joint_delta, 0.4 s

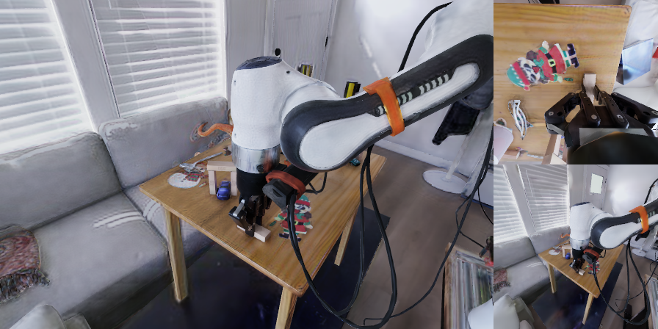R joints -4 13 30 -110 -8 120 32, 553 237 15, 0 0 -100, 5 100 0, 24. Camera 339 587 433, 47 -71 -53, -83 -56 1

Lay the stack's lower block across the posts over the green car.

R465433494481542465376476
